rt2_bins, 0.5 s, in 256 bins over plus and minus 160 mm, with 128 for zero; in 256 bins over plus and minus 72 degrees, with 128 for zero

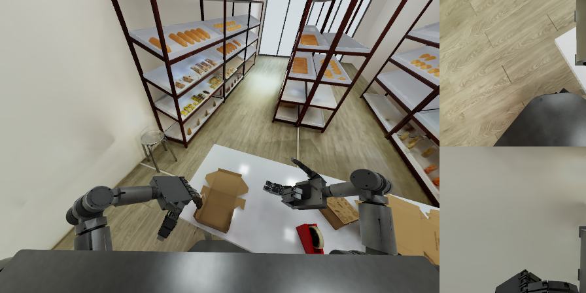R 429 -298 258, 43 76 49, 44 -65 63, 162, tips -101 4 163, -213 -171 119, -193 -197 119, -52 -80 42, -34 -101 42. L 240 201 209, -44 48 -76, 87 0 -49, 168, tips -105 4 160, -204 186 112, -182 212 112, -47 84 40, -29 104 40. Base. Camera 33 -2 817, 72 1 -70, 1 -100 0

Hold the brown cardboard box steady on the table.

0 128 128 128 128 128 128 1 128 128 128 128 128 128 128 128 128 128 128 128 128 128 128 128 128 128 128 128 128 0 128 128 128 128 128 128 128 128 128 128 128 128 128 128 128 135 125 129
